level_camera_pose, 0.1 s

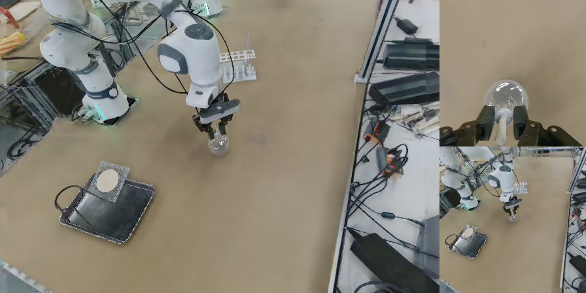R -82 650 623, 1 100 0, -91 1 -41, 24. Camera 737, -8 75 65, 99 11 0
R480663406501600500409501459024

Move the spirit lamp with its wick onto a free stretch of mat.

R479662406500600500409500459005
